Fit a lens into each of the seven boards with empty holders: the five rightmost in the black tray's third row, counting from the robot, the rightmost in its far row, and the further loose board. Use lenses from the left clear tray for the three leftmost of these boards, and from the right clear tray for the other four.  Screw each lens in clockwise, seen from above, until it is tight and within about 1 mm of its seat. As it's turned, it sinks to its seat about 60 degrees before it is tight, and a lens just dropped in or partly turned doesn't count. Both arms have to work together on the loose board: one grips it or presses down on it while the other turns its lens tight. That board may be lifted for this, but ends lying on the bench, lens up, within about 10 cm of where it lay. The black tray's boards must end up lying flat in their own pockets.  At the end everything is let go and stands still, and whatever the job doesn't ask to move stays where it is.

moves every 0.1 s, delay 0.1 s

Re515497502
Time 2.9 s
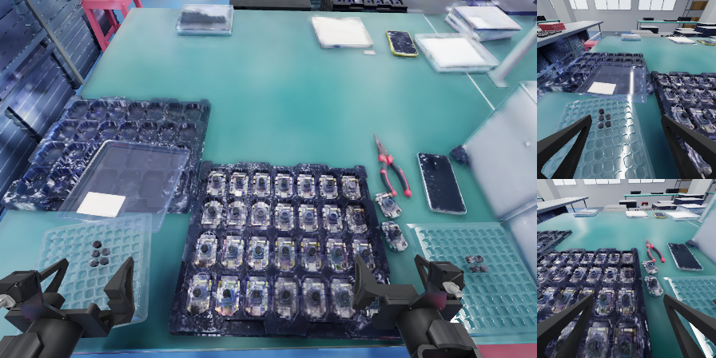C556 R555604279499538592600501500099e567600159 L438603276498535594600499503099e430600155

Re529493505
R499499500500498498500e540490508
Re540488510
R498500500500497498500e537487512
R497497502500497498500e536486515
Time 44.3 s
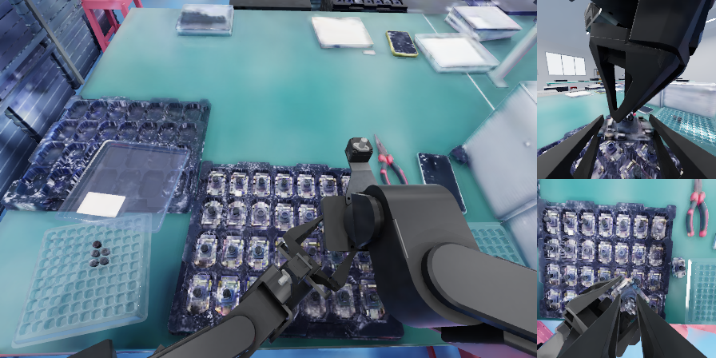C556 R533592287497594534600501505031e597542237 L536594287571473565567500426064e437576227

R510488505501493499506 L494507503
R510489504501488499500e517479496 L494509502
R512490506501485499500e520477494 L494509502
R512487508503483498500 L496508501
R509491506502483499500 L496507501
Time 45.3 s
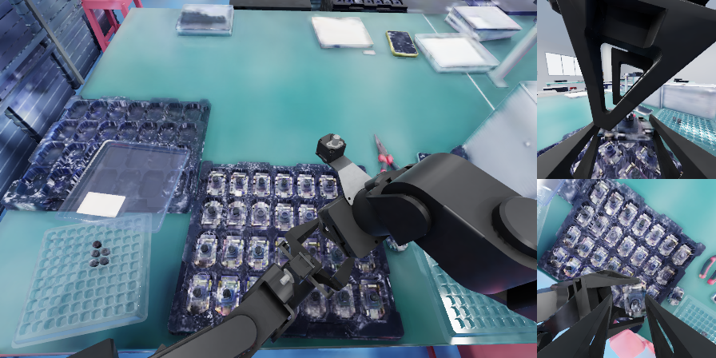C556 R529589287478594526580502560046e605533234 L536594287571473565568500426064e437576227

R516495507501485498500
R515494508501486498500
R514494509501486499500
R513496508501485499500
R514498507501485498500
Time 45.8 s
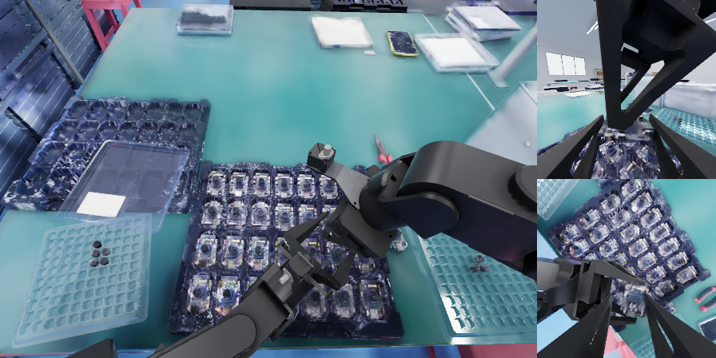C556 R529590286470594517554502584046e607529234 L536594288571473565568500426064e437576227

R512499506502489498500
R509499505502492499500
R506499503502490499500
R506498504502493499500
R507497508502499499496
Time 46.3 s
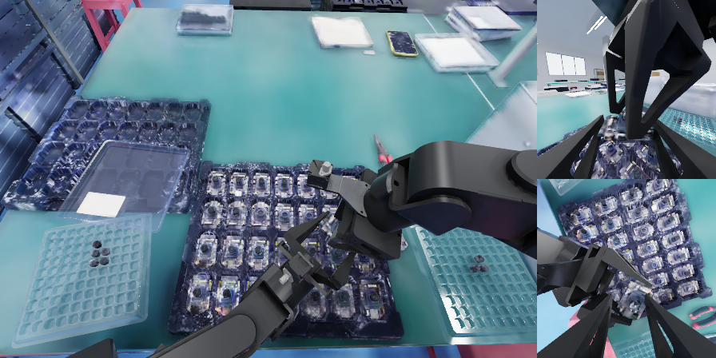C556 R530592285467594510534502594046e606527234 L536594288571473565568500426064e437576227

R505499507
R504498506
R503497504
R502496503
R502496503
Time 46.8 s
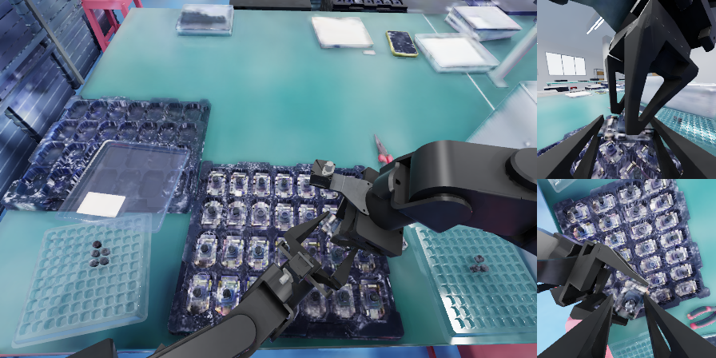C556 R531593286467594511534501594043e606527234 L536594288571473565568500426064e437576227

R502496503
R502496503
R502496503
R501496503
R501497502
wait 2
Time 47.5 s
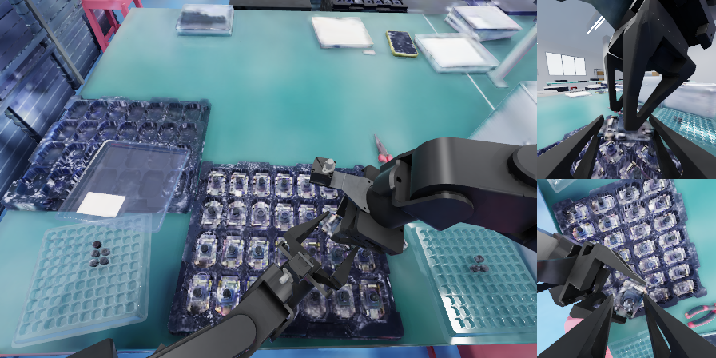C556 R531592287467594511534500594043e606526235 L536594288571473565568500426064e437576227

hold
R502499500
R503498500
R503499500500500500495
R501499500500500500495
R501500500499500500490
R501500500499500500490
R502500501500501500490
R501500500500501500490
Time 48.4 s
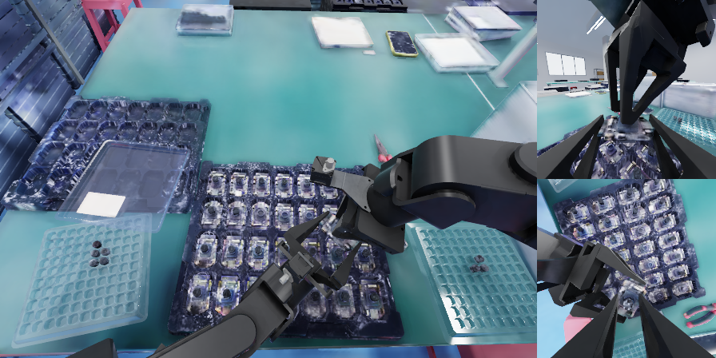C556 R531591287467594511533500594027e606526235 L536594288571473565568500426064e437576227

R500500499499500500490
R501500499500500500490
R500500500500500500492
R501500500500500500493
R501500500500500500494
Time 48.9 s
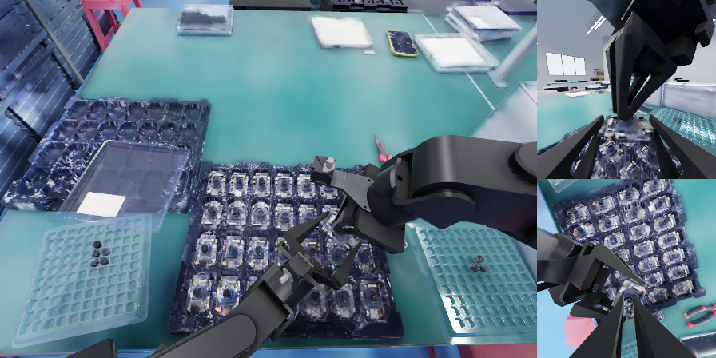C556 R531591287467594511533500594012e606526235 L536594288571473565568500426064e437576227

R501500500500500500495
R501500500500500500495
R499501498500505500505
R497502496500509500500
R497504494500514500500
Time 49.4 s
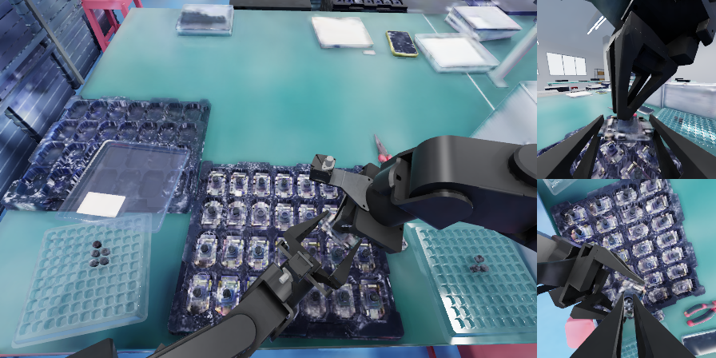C556 R531591287468594513538499593012e606527235 L535594288571473566568501427064e437576227

R497506492499517501500
R496504492499517501500
R496504492499517501500
R496503492499517502500
R495503492499516502500
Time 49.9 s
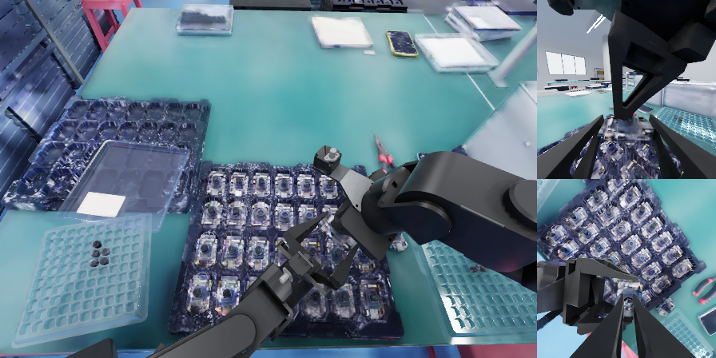C556 R532592288475594524566498575012e607530233 L535595288571474565568501426064e437576227

R495503492499516501500
R493503493499516501500
R492503494499516501500 L498500502
R491503495499516501500 L497500502
R492503496499517501500 L498500502
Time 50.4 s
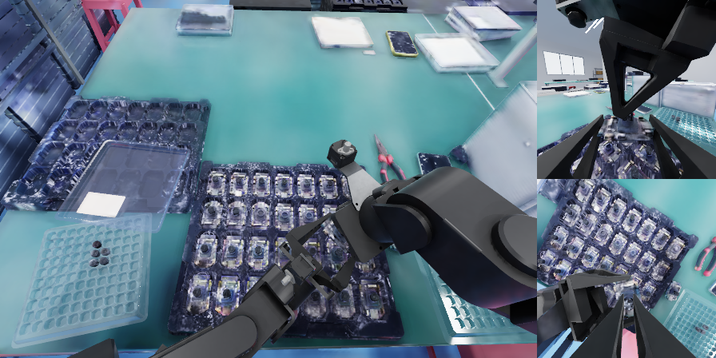C556 R533592287485594531588498548012e606534233 L536595287572474564567500426064e438576227

R500500500500500500500 L498501502
R500500500500500500500 L498500501
R503499500500506500500
hold
R498500500 L498501502
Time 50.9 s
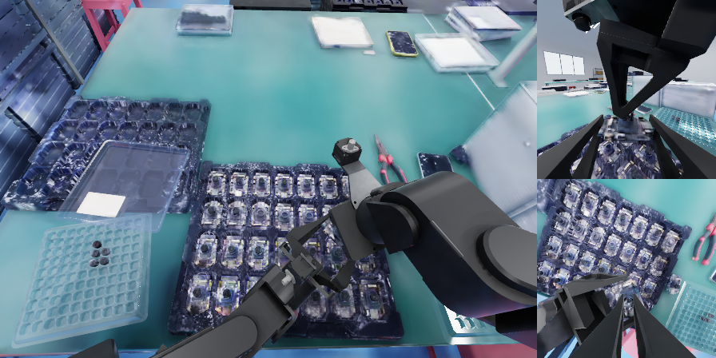C556 R534592287489594533592498539012e604535234 L536595287572474565567500426064e438576227

L498501502
L498501501500499500536
L499500501500499500536
L499501500500500500532
L503502497499501500513
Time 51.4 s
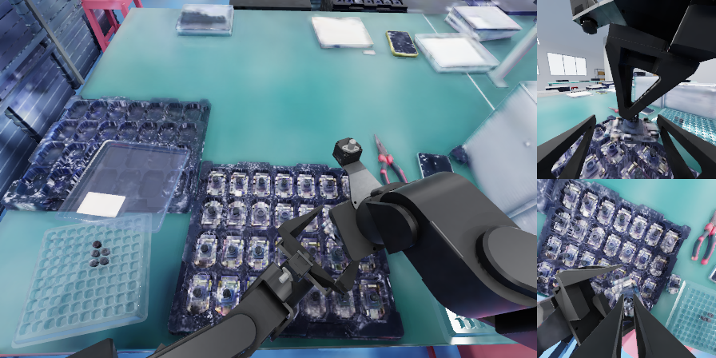C556 R534592287489594533592498538012e604536234 L535594288570473566568500427092e437576227

L503502497
L502501497
L502501498
L502501498
L502501498
L501501498
L496502495
L492501491
L483500484
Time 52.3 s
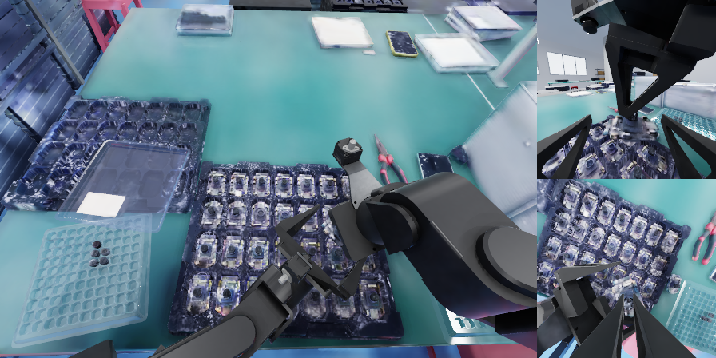C556 R534592287489594533592498538012e604536234 L535594287570473566568500427099e436576226

L476500480
R505500504500501500500 L475499486498500502460
R512500509500502500500 L478498493496500504460
R523500516499505500500 L473493498495500505466
R532500520499507500500 L466493499493499506486
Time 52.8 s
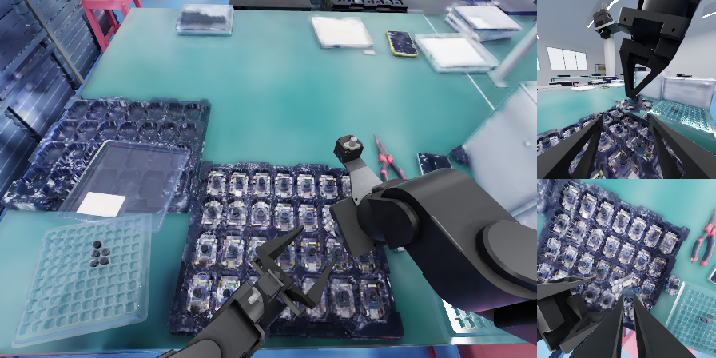C556 R535592289489594533593498538012e604536234 L524597282571481568569500428059e424577222

R531499518500507499500 L470493501495499504500
R535508517500508499500 L473491501496499504500
R534515518500507499500 L472491502494499505500
R537519519499508499500 L470486502494499504500
R540524517498509499500 L462488506495497506500
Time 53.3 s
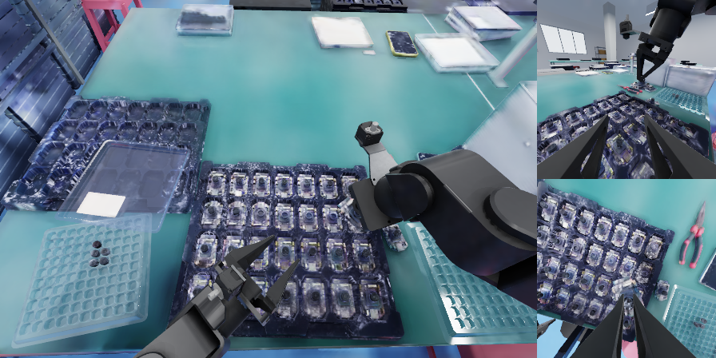C556 R544595298490593534595498531012e605536232 L510599280571499570570497429051e410572219

R540523518499509499500 L464488506494497506500
R539522518499508499500 L468487504494499505500
R538521518499508499500 L467486505495499506500
R537521518499508500500 L464488505494498507500
R534520517499508500500 L466488504495498506500
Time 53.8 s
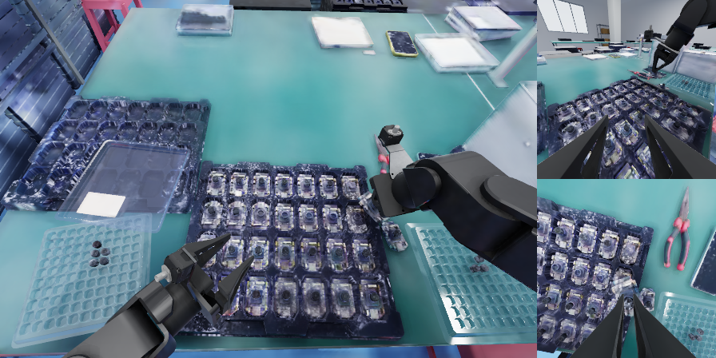C556 R559605307494594535598498522012e605538232 L492599281567519572574496433051e395563215

R529518516499507500500 L466488505495498506500
R523517515499506500500 L465489505494498506500
R521515513499506500500 L466487506495498506500
R518514510499505500500 L465488506495498506500
R515512508499504500500 L465489505494498506500
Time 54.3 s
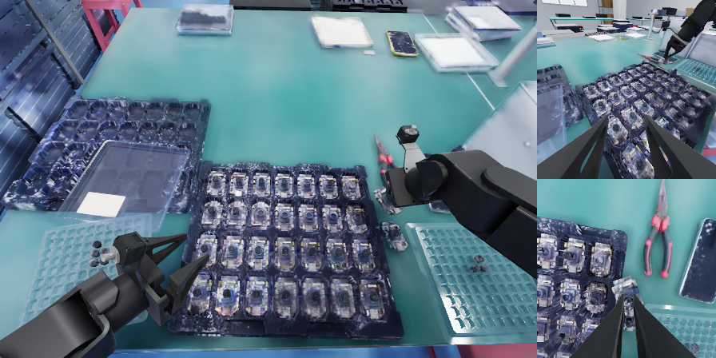C556 R570613315498594535599497513012e603540233 L475599280561537570577495436051e384553211

R511511506499503501500 L467490505495498506500
R507509503 L465489506495498507500
R504507501 L465490505494498507500
R501506499 L467489506495498506500
R499505500 L468498507495497506500
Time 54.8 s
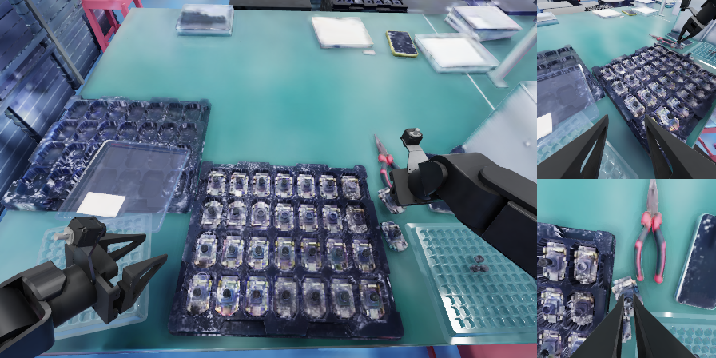C556 R574617317499594535599497510012e601541234 L458600280553554565579496439051e376543207

R499504500 L469506507495498506500
R499503500 L465514507494497507500
R500502499 L468510509497496506500
L468510508496496506500
L468511506494498507500
